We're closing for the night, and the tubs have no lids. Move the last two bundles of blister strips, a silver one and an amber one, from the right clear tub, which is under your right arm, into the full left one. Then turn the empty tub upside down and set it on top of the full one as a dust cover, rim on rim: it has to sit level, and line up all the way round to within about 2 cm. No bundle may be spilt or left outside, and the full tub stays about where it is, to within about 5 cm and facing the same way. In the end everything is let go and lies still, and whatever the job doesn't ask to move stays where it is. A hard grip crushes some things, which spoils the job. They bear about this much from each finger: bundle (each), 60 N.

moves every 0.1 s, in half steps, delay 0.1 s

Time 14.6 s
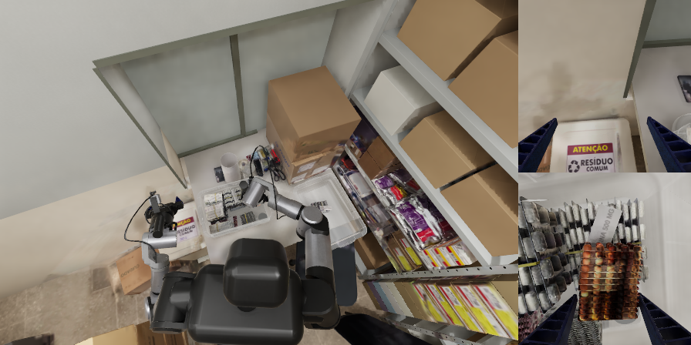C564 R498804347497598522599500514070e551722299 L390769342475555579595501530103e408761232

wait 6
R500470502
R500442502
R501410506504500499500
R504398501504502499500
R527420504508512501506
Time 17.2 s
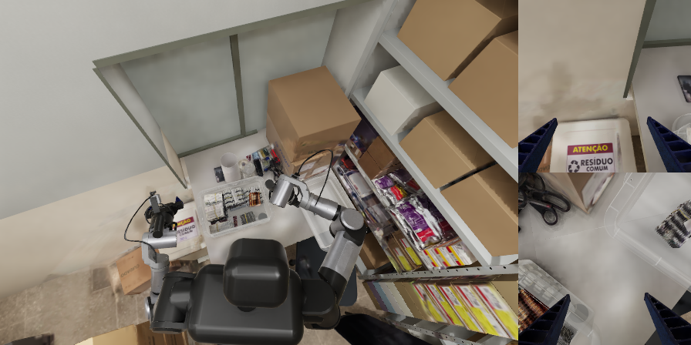C564 R540779344520594528582500442086e582709294 L390769342475555579595501530103e408761232

R564506496500538500500
R566510495500538500500e526484486
R570514495500538500500e526484486
R573516498502536498500
R570522497500536500500
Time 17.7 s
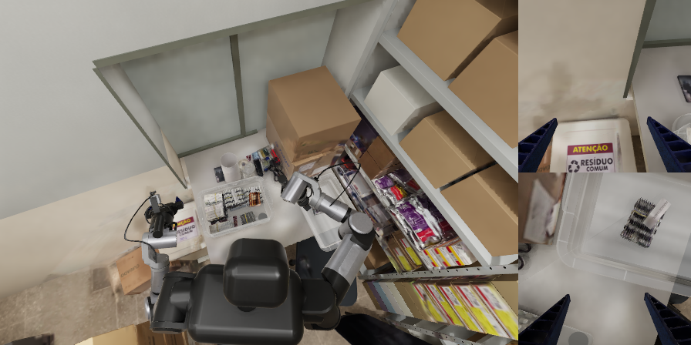C564 R557782343528594519557500418086e588707290 L390769342475555579595501530103e408761232

R546516497500522500500
R544518497500522500500
R546520499500524500500
R554522497500524498500
R540518500500520500500
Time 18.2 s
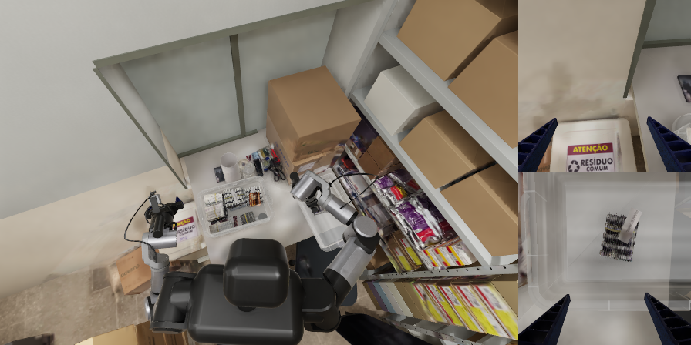C564 R571787342532594512536499407086e592708287 L390769342475555579595501530103e408761232

R533516501500516500500e507494495
R526512500502512500500e506492497
R522508500502508498500
R518506501500506500500
R516508499500506500500
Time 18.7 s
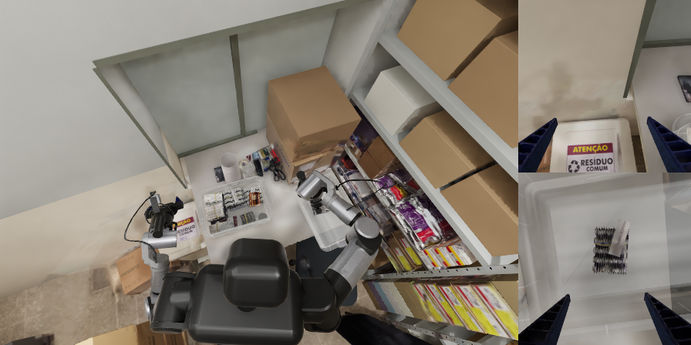C564 R578790342533594508525500403086e594708286 L390769342475555579595501530103e408761232

R514506500500506500500
R510506500
R512506500500506500500
R512506500
R508504501
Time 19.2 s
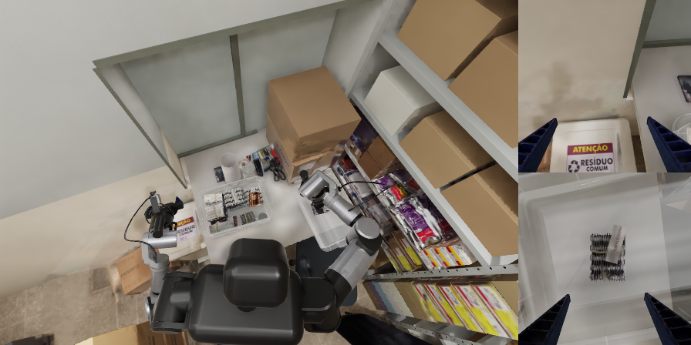C564 R581792342534594506520499402086e594709285 L390769342475555579595501530103e408761232

hold
hold
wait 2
R510528500502504500500
R521556503502506500500
R524568498498506500500
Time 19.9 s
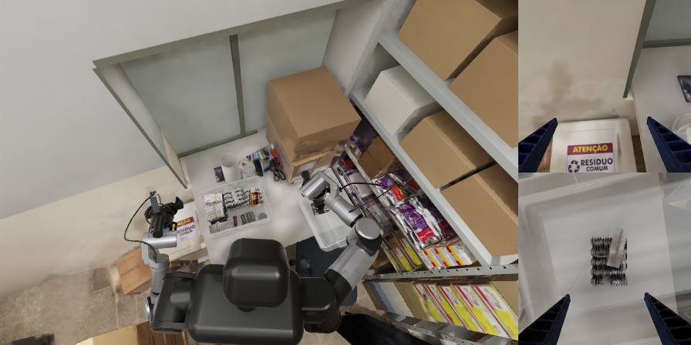C564 R583795342534594507518501402086e594710285 L390769342475555579595501530103e408761232

R520562501
R520556501
R516550499500502498500
R514540500
R506524501
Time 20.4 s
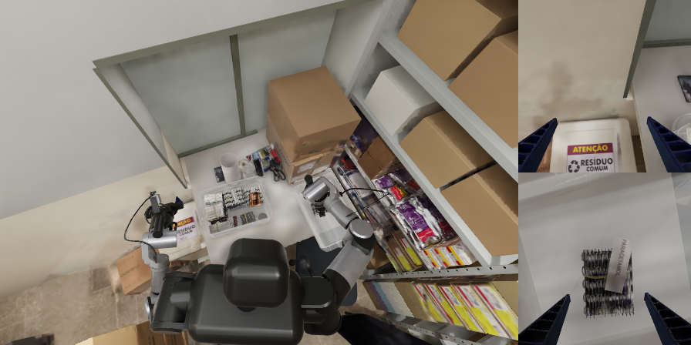C564 R588809343534594506515500401086e592717284 L390769342475555579595501530103e408761232

R506520501
R504522501
R504522499
R504516499
R502514502
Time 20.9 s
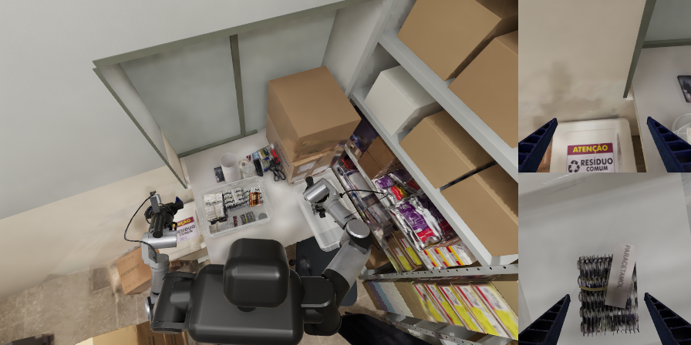C564 R590814343534594505515500401086e591720285 L390769342475555579595501530103e408761232

R502514500
R500514500
R502512500
R502510500
R500506500500500500460e497512496
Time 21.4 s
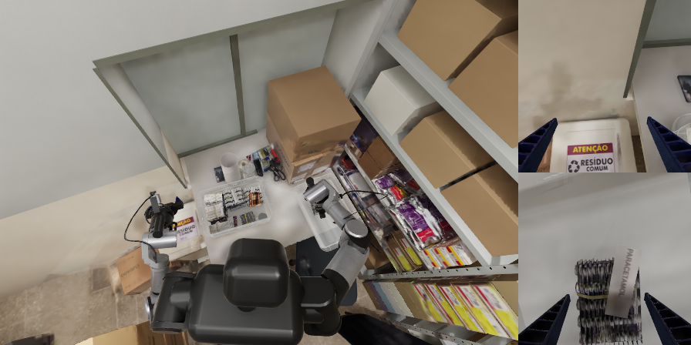C564 R591817343534594505515500401086e590721285 L390769342475555579595501530103e408761232

R498504500500500500460
R496502501500500502469
R496502501500498500484
R496500501500498500484
R496500501500500500484
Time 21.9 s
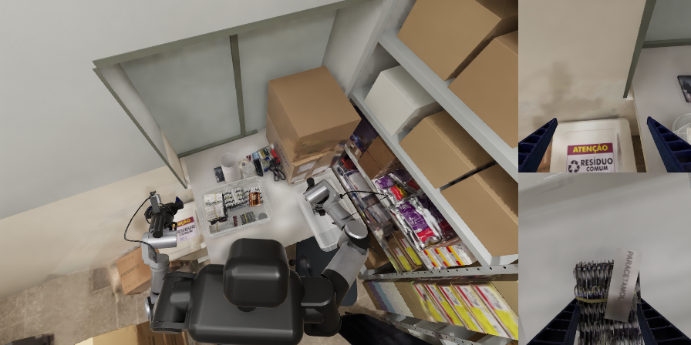C564 R591818343534594505515500401059e590721284 L390769342475555579595501530103e408761232

R496502501
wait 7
R490454500
R482410499
R477384508
R474386504
R470398503502492500490
R466410503502488500490
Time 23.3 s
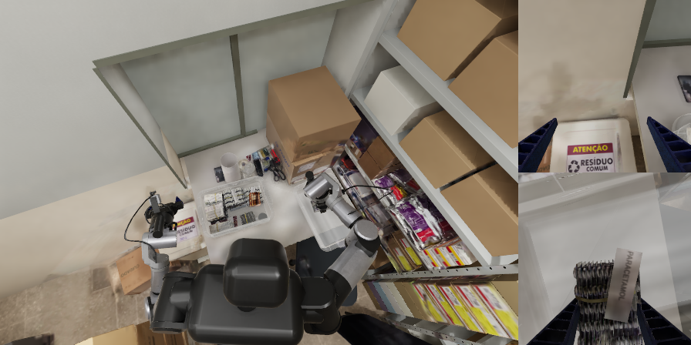C564 R587796342534594505515499401059e594713284 L390769342475555579595501530103e408761232

R460430500502482502490e506476501
R456444501502478502490
R447464498502472500490
R441476495502466500490
R436486494500462500490
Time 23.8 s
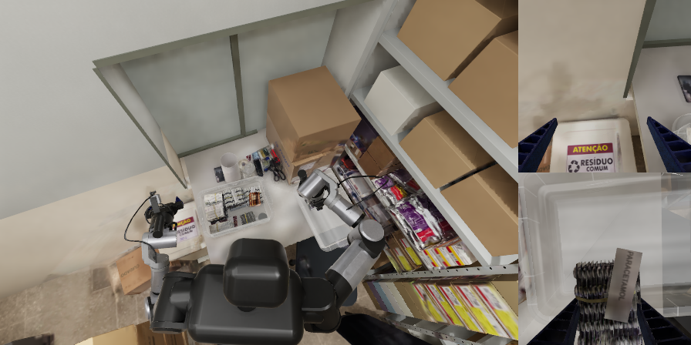C564 R575783341532594512534500406059e595707284 L390769342475555579595501530103e408761232

R434490494500462500490
R434492494502462500490
R434492494502460500490e486484514
R432492495500460500490e483484517
R434490494500462498490
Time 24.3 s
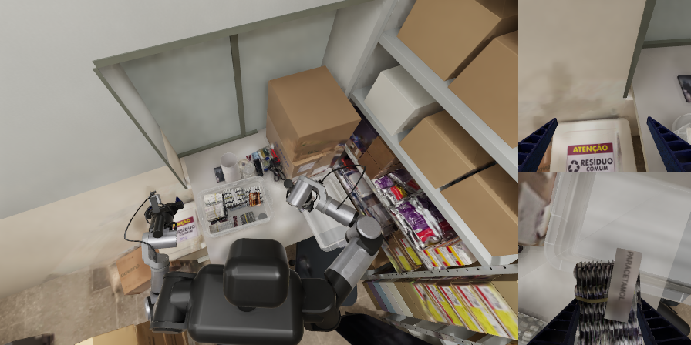C564 R559781339526594522564500423059e593706287 L390769342475555579595501530103e408761232

R432492493500462500490
R434492492502462500490
R434492494502462500490
R432494495500460500490
R432492495502462500490
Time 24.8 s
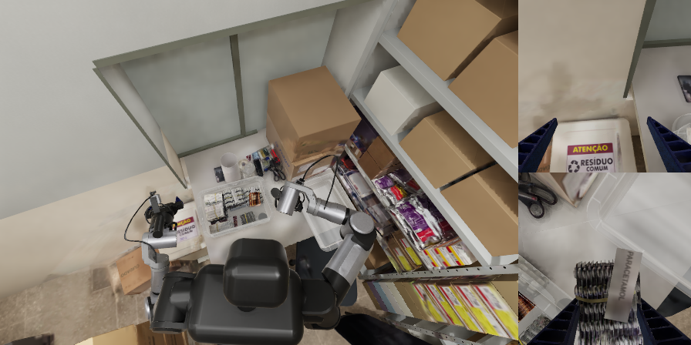C564 R542780337517594529586500449059e588705290 L390769342475555579595501530103e408761232

R434492494502462500490
R430494493502462500490
R430496493500464500490
R426500492500464500490
R428502493502468500490
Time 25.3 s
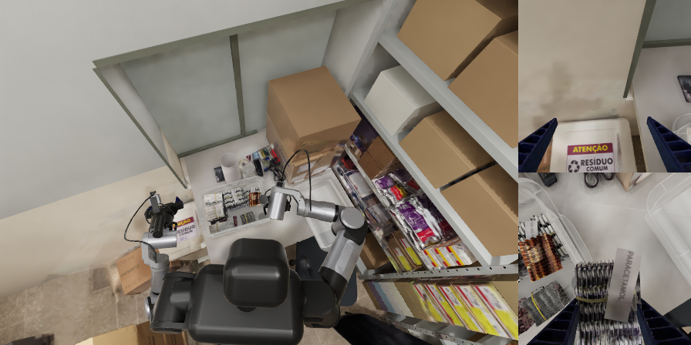C564 R524779335506594533598500481059e580706295 L390769342475555579595501530103e408761232

R451502496502480500490
R451502496500482500490
R439506496500476500490
R439506496502478500490
R443508497502482500490
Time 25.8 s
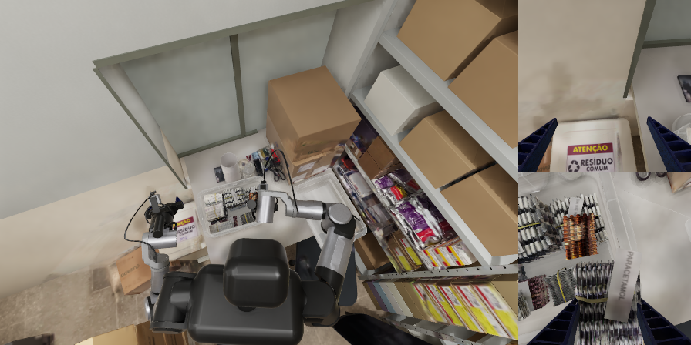C564 R508781333499594534600501503059e571708298 L390769342475555579595501530103e408761232

R437512496502480500490
R436512494500480500490
R463506498500488498490
R472504501502492500490
R467506499502490500490
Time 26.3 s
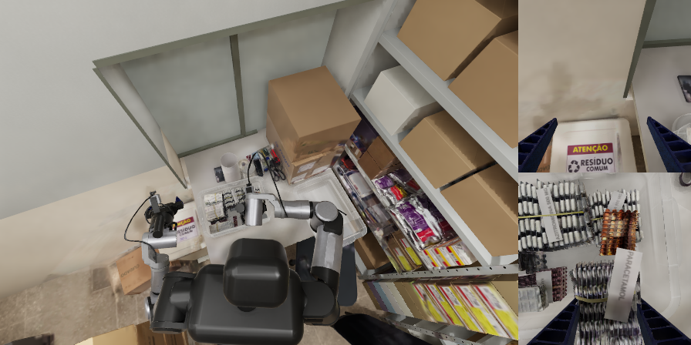C564 R495783331494594533599500517059e561710301 L390769342475555579595501530103e408761232

R465506498500490500490
R474504500500494500490
R480502501502494500490
R484502501
R486500500502496498490e486510500
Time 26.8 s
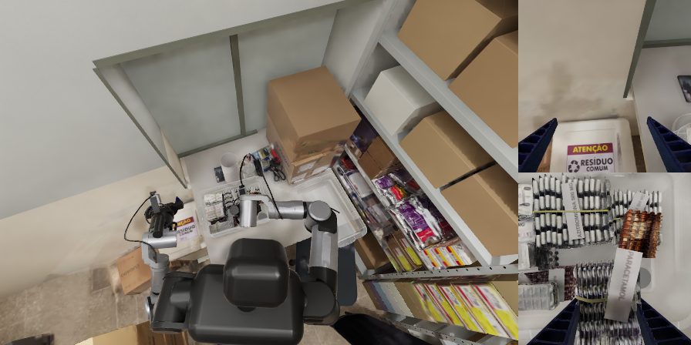C564 R488785330491594533597501524059e556711301 L390769342475555579595501530103e408761232

R488500502e488510500
R488502500500498500490
R490502502500496500490
R488502500
R492500501
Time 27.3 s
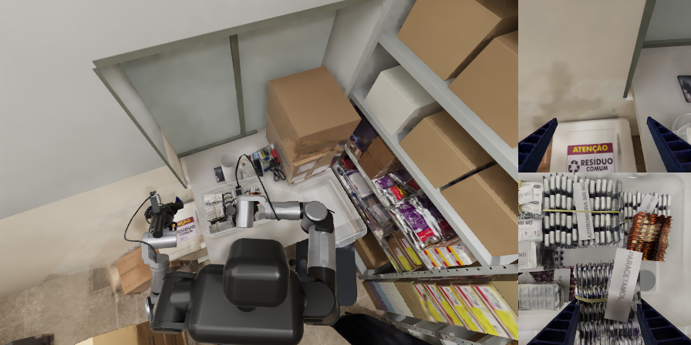C564 R485786330491594533596500527059e554712301 L390769342475555579595501530103e408761232

hold
hold
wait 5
R500530500
R502556500
R506554497
